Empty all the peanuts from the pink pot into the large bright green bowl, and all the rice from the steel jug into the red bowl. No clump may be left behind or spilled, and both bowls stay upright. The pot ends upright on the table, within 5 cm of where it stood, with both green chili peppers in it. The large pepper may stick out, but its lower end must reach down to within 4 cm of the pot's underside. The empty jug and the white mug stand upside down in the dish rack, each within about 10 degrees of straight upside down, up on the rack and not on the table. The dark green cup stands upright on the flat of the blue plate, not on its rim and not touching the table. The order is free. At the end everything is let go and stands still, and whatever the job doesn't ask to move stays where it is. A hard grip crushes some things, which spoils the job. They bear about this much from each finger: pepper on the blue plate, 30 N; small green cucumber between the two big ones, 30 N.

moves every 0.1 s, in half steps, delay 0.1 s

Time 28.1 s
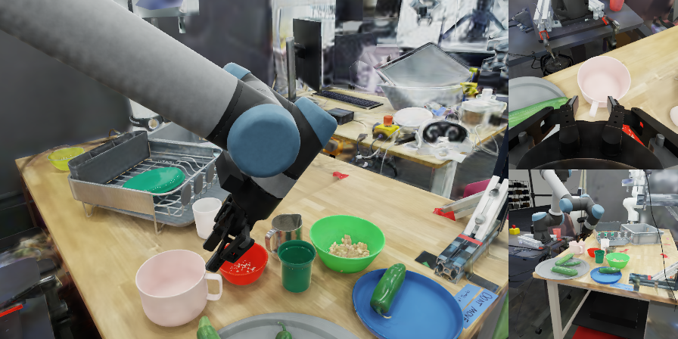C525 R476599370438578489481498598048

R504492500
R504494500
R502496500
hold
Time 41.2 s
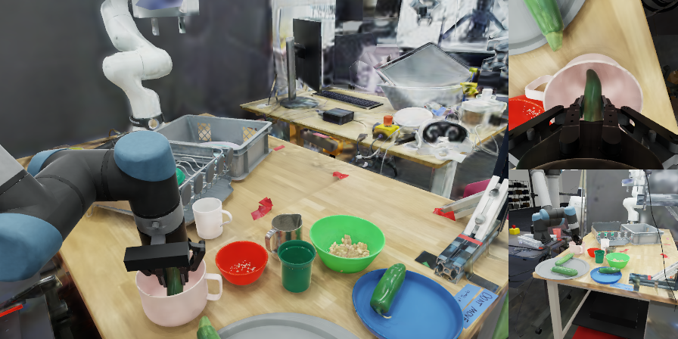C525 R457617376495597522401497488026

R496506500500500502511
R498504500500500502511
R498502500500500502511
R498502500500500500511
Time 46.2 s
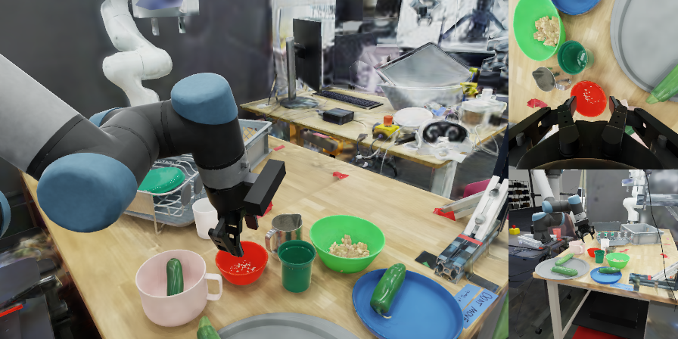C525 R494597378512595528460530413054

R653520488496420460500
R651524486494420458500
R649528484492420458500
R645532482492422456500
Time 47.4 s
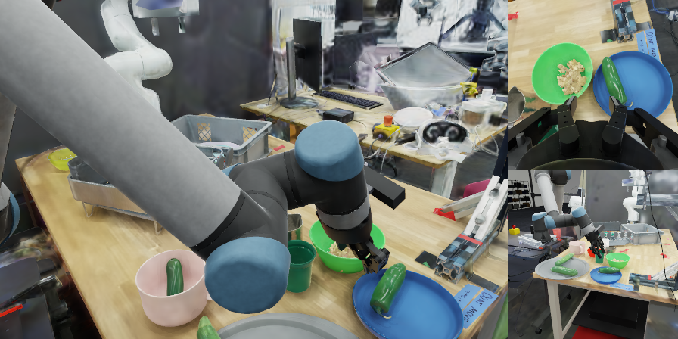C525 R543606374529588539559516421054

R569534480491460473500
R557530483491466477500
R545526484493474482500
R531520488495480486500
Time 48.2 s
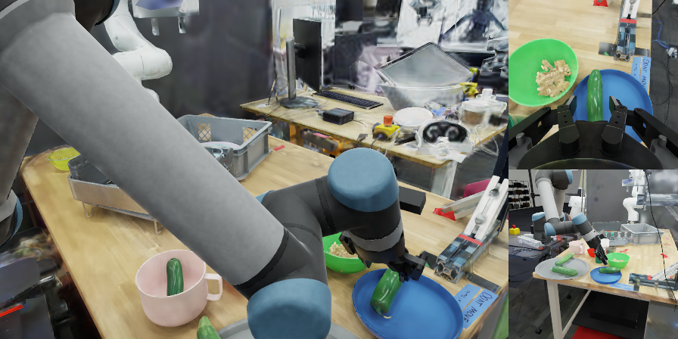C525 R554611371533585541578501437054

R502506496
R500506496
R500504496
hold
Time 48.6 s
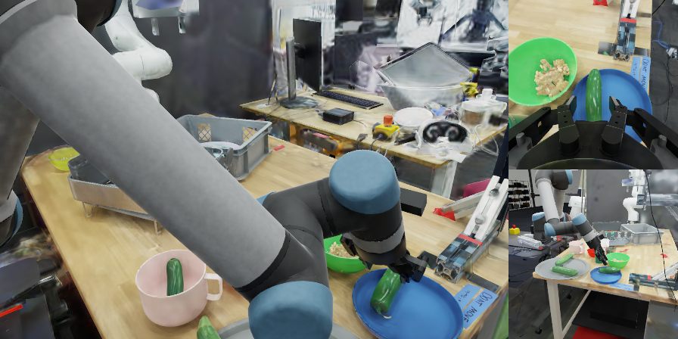C525 R555612371533585541578500437054

hold
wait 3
R500512502500498500500
R502522502
R502534502
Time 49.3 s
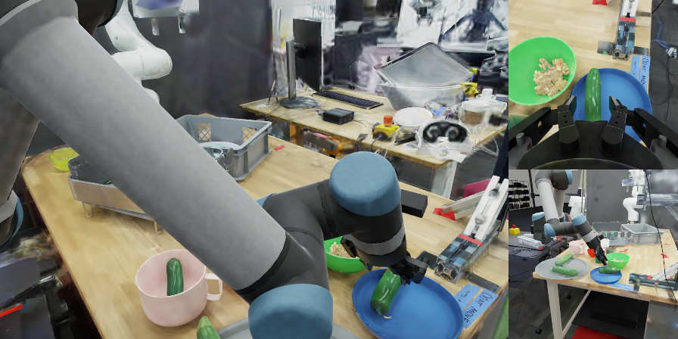C525 R555612370533585541578500437054

R502542502500496500500
R502544502
R502546502
R502546500
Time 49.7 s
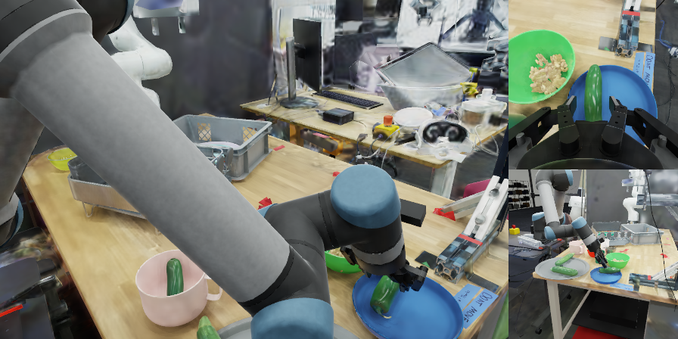C525 R555617370532585542578501438054

R502548500
R502544500
R502542500
R502534500
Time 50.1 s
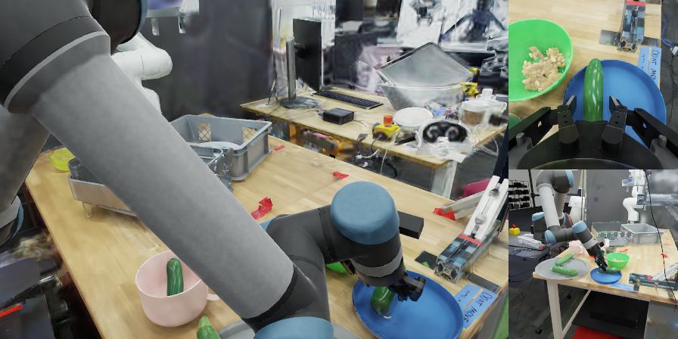C525 R555623370532585542579501438054

R502528500
R502520500
R502514500
R502508500
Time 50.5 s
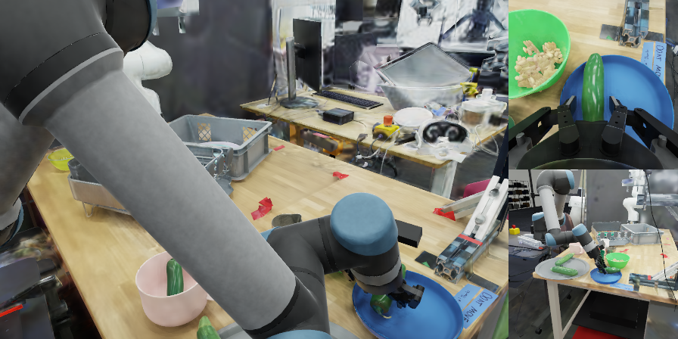C525 R555626370532585542579501438054

hold
R502500500500500500480
R502500500500500500480
R500500500500500500480
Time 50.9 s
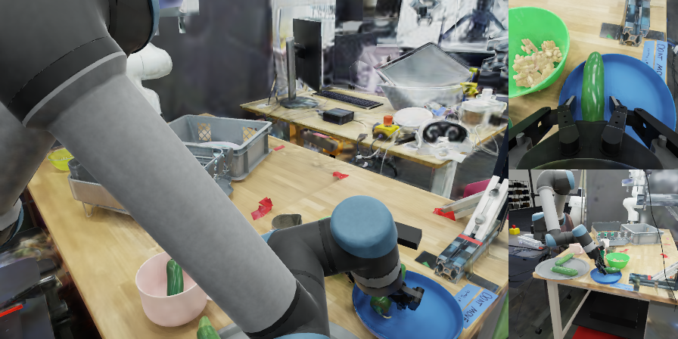C525 R555627370532585542579501438054

hold
R500500500500500500491
hold
hold
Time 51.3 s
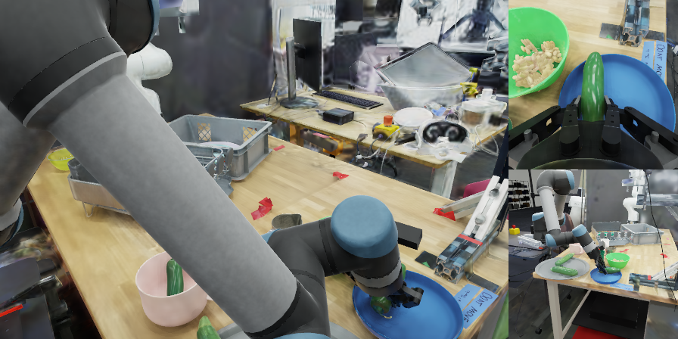C525 R555627370532585542579501438034

hold
R500494500
R500488500
R500476500
R500466500
R500456500500502500500
R500450500500504502500
R500448500497514510500
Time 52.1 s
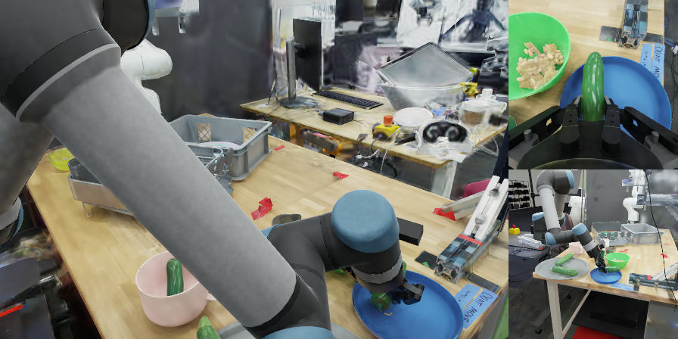C525 R555624370532585542579501438034

R498446500497522520500
R498446500494532528500
R498444500492540536500
R498444500492544540500
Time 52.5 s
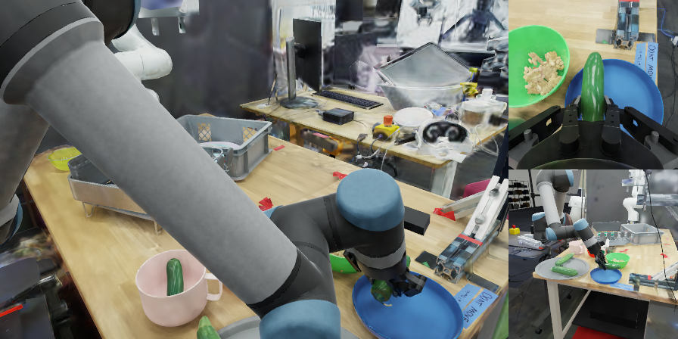C525 R555619370529588538573506432034

R498442500492548542500
R498442500492548544500
R498442502492550544500
R498450502492542538500
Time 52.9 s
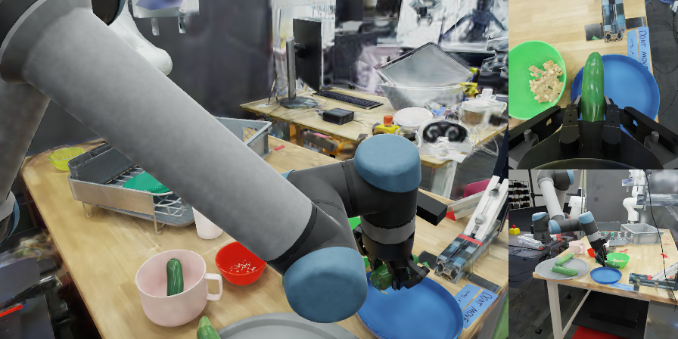C525 R555614370519593531557515419034

R498456502492536532500
R498466502495524520500
R500474502495514512500
R500482502498508506500
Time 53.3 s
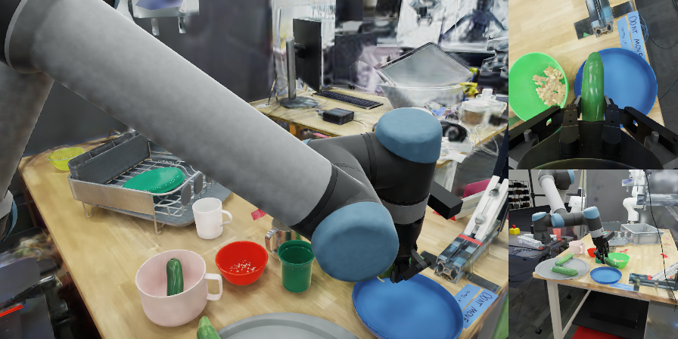C525 R554610370510596526541520411034

R500486502
R500488502
R500490502
R500490502
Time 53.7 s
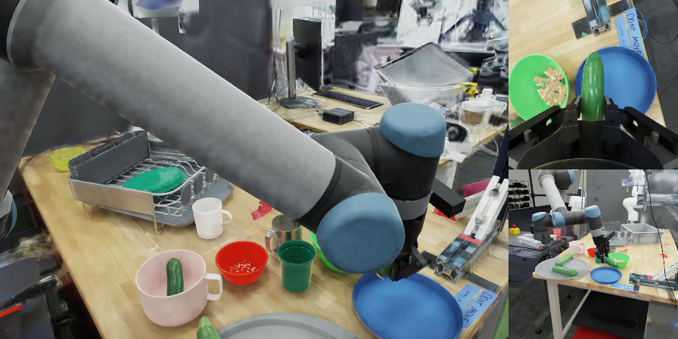C525 R554609370509596525539520410034

R500492502
R500496502
hold
hold
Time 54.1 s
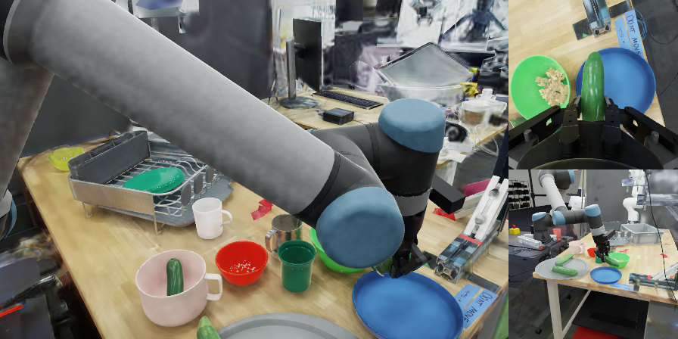C525 R554607370509596525539519410034

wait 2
R492498500500502502500
R468490502501510510500
R430476504503522520500
R383462508504536534500
R333448513503550548500
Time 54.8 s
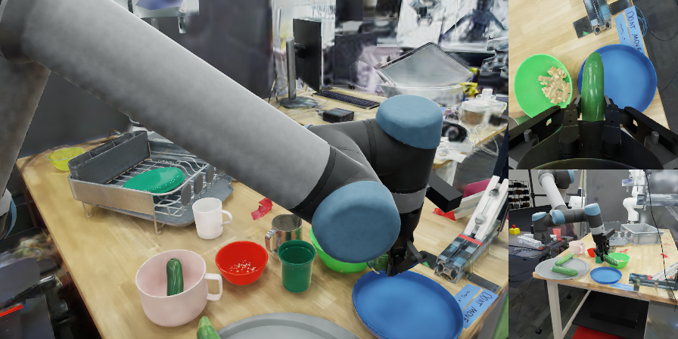C525 R551606370507597525535521409034

R289436517503564560500
R249426519500574570500
R295440515499560558500
R275438518495564562500
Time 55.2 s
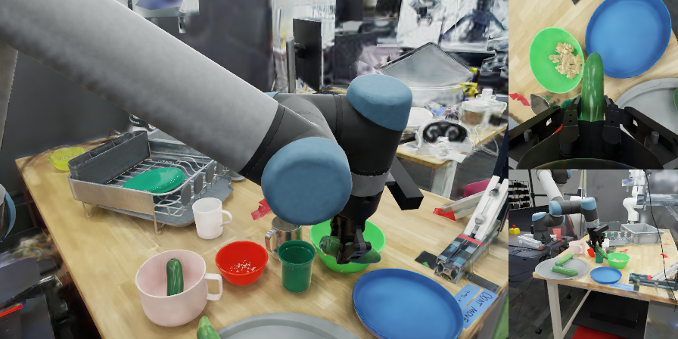C525 R529598372492596526506527404034

R257436519490566566500
R231432520486572573500
R281446516489556559500
R277448516485556559500
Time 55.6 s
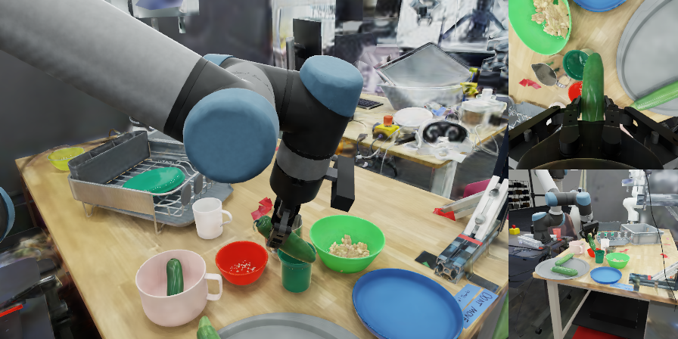C525 R501590374474592528473521406034

R283450514483554557500
R287454515481552557500
R307460514481548551500
R349470510484536541500
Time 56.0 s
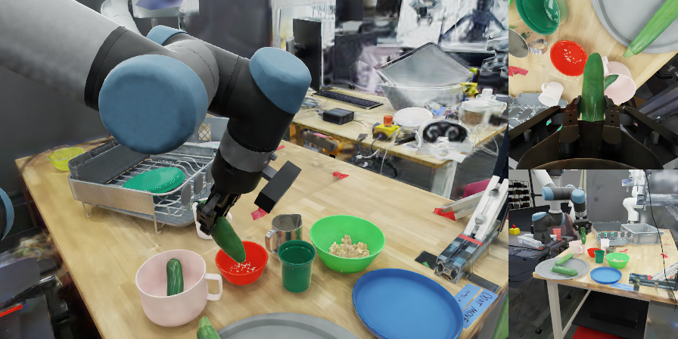C525 R475584375459586530449506414034

R398480506489524527500
R438490505493514518500
R466496504497508510500
R482500503500504506500
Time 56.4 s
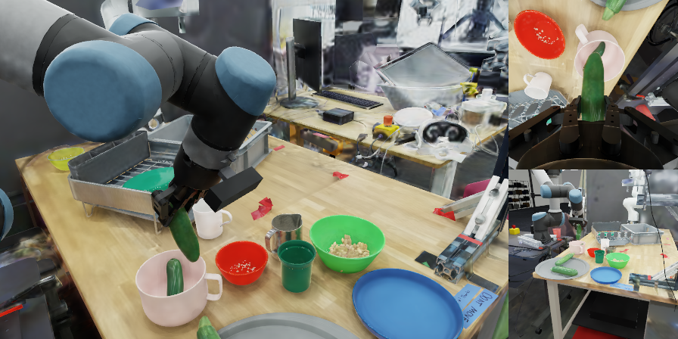C525 R461581376452582530440494421034

R490502501
R494502502
R496502500
hold
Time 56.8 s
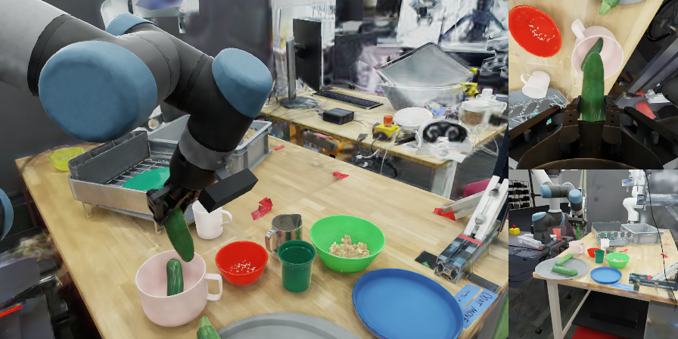C525 R460581377451581531439492421034

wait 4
R502512500
R500522500
R500534500
R500542500
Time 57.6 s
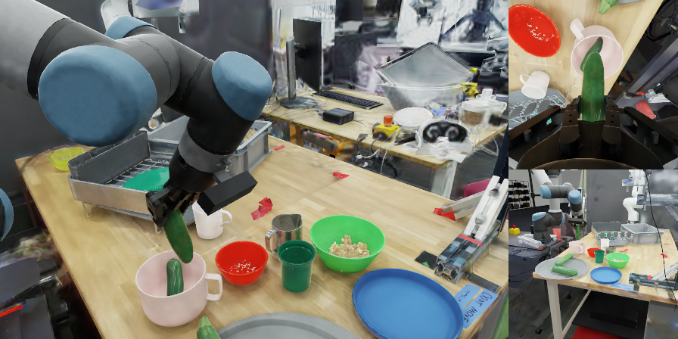C525 R459582377450581531439492421034

R500546500
R500548500
R500548500
R500550500
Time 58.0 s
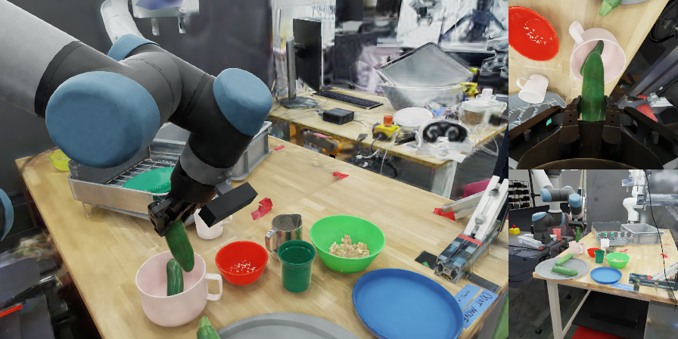C525 R459587377450581531439492421034

R500550500
R500550500
R500550500
R502550500
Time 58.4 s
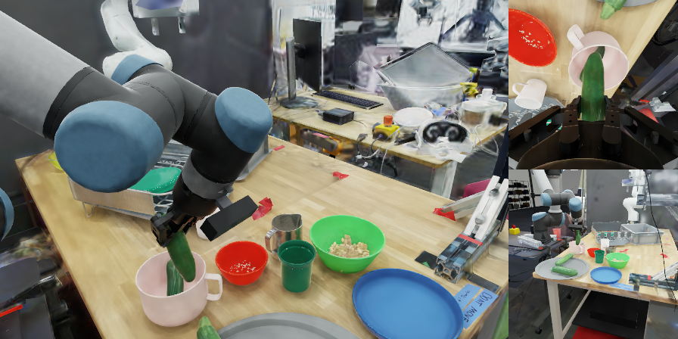C525 R459592377450581531439492421034

R502550500
R502548500
R500548500
R500548500
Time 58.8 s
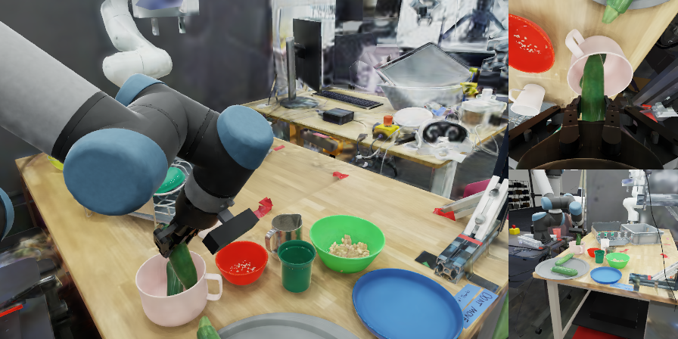C525 R459598377450581531439492421034

R500550500
R500550500
R500546500
R500542500
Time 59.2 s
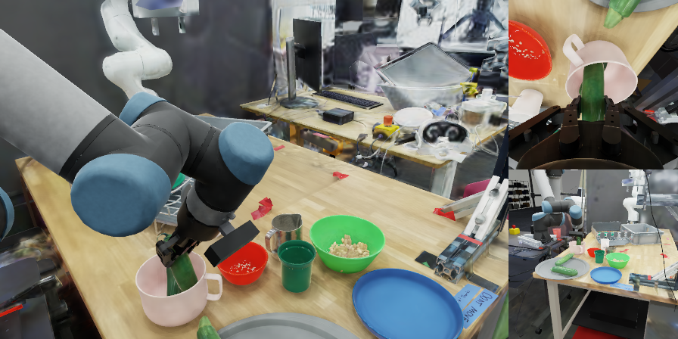C525 R459604377450581531439492421034

R500536500
R500530500
R500524500
R500518500
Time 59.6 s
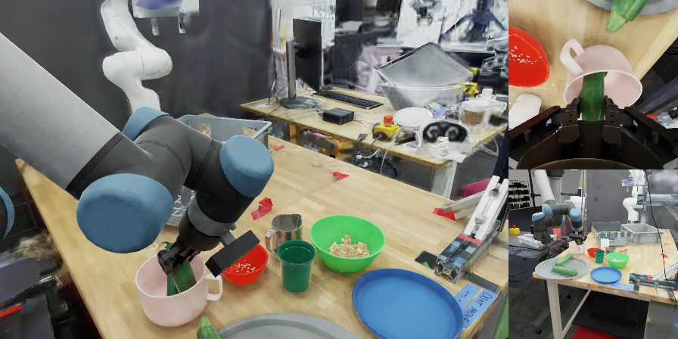C525 R459608377450581531439492421034

R500512500
R500508500
R500506500500500500510
R500504500500500500510
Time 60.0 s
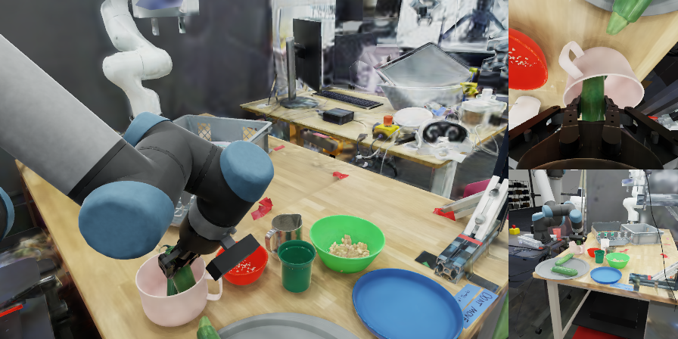C525 R459610377450581531439492421034

R500504500500500500510
R502502500500500500510
R502498500
R500494500
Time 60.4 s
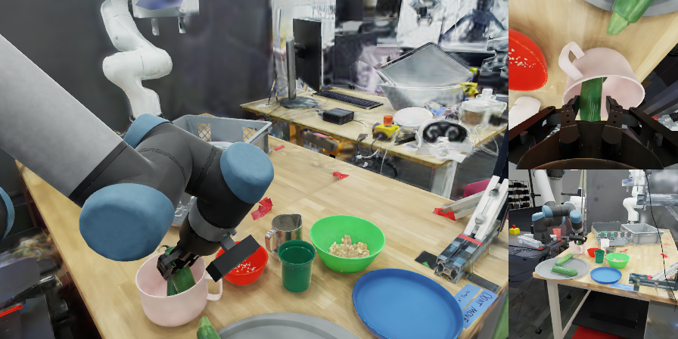C525 R459610377450581531439492421044

R500484500
R500474500
R502464500
R504456500
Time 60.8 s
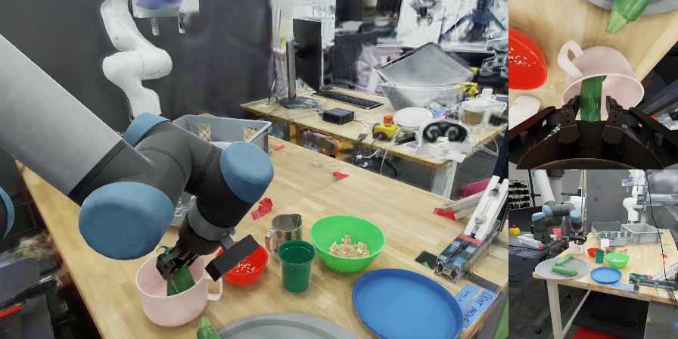C525 R459609377450581531439492421044

R504452500
R504448500
R504446500
R504446500
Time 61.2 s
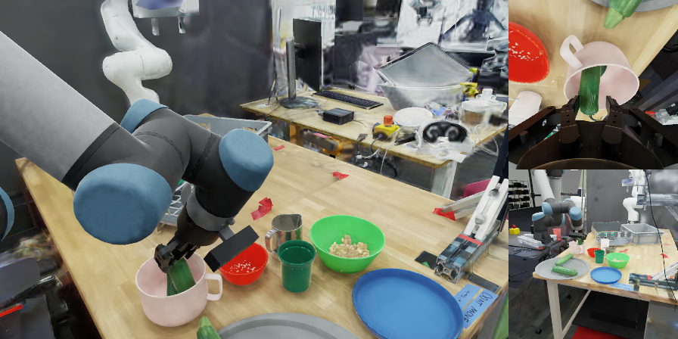C525 R459604377450581531439492421044

R504446500
R504446500
R504454500500500498540
R504460500500500498540
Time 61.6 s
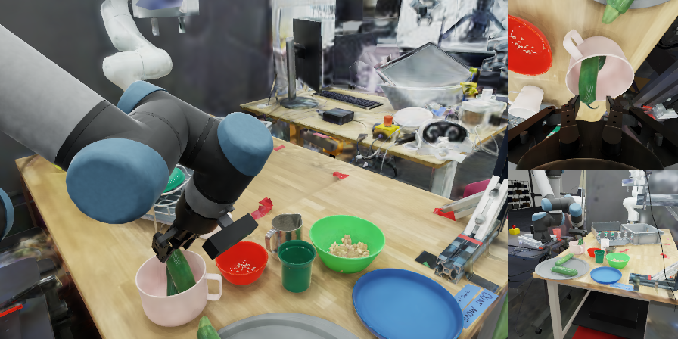C525 R459599377450581531439492421044

R504470500500500498540
R502478500500500498540
R502484500500500498531
R502488500500500498515
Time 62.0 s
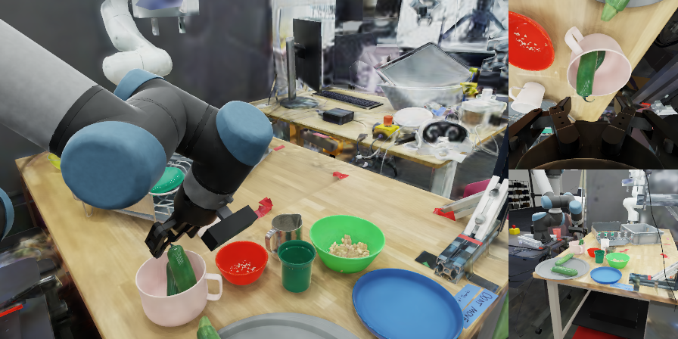C525 R459596377450581531439492421077

R504492500
R504492500
R504494500
R502496500
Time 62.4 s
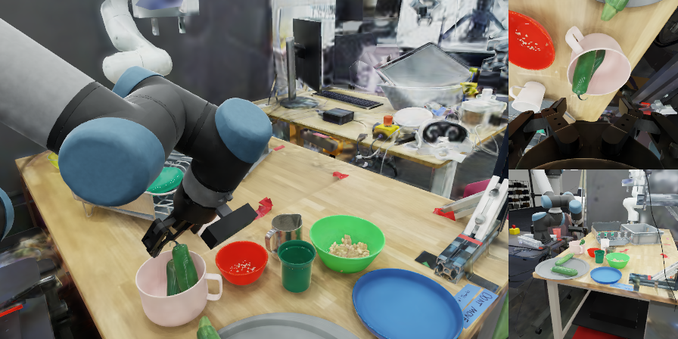C525 R459595377450581531439492421085

hold
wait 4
R514506499498496496500
R556518497491488483500
R614536500484478467500
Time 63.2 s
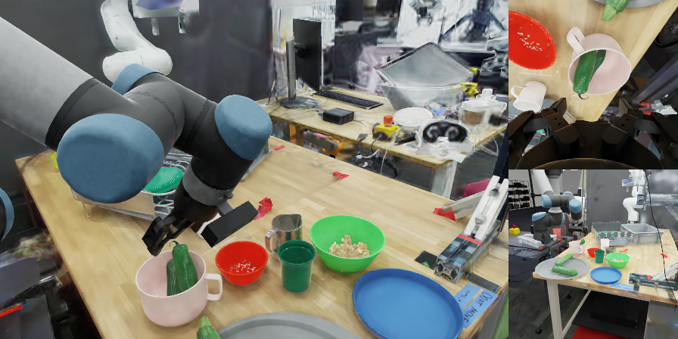C525 R460594377451582531439493421085

R680552508477468449500
R735560521469460434500
R697550521475466445500
R716546538473466438500
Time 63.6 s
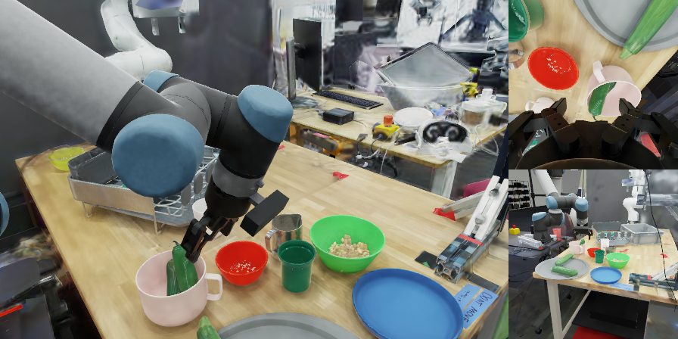C525 R478599377464591519447497415085

R718540550475468439500
R711534559475470439500
R675526556481476447500
R622518543486484463500
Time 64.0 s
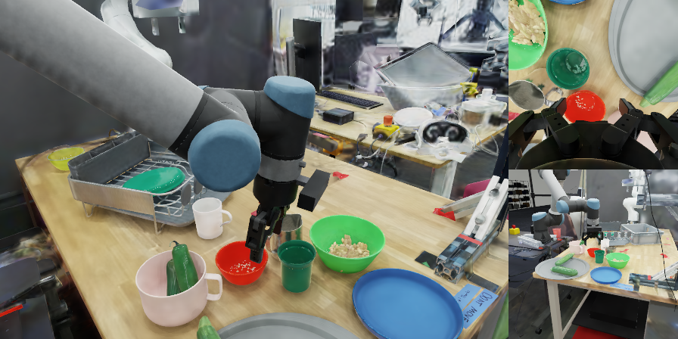C525 R504604381487599505458499409085

R573512528491490477500
R537508516495494488500
R518508509498496496500
R508506506
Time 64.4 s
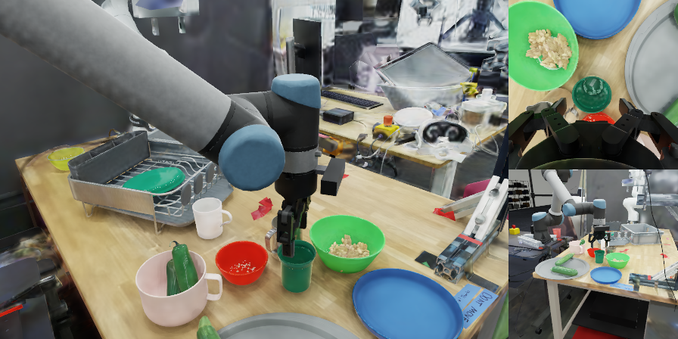C525 R515605385499600500463500407085

R502506504
R500506502
R498504502
hold
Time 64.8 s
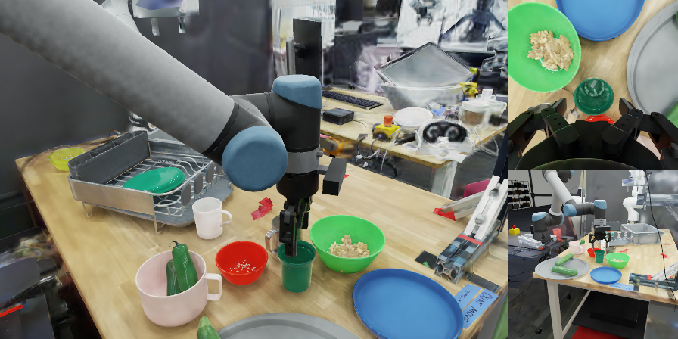C525 R516606386500600500464500407085

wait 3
R498510498
R498522498
R498534498
R496542498
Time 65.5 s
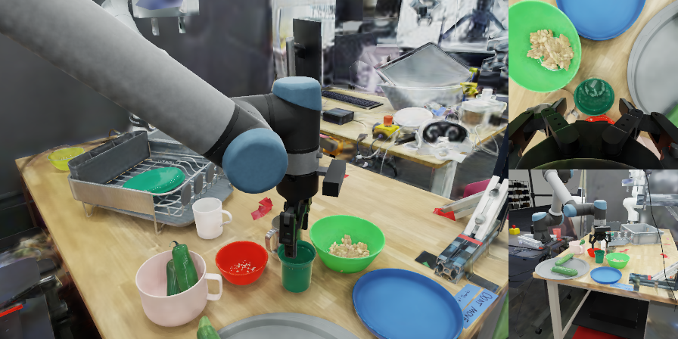C525 R516607386500600500464500407085

R496546498
R496546498
R498542498
R498538498
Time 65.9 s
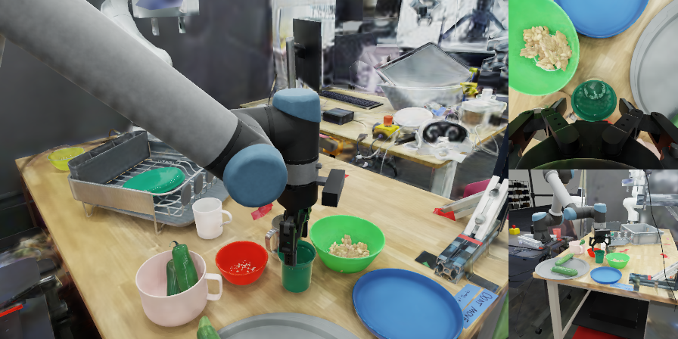C525 R516612386500600500464500407085

R498530498
R498524498
R498516498
R498510498
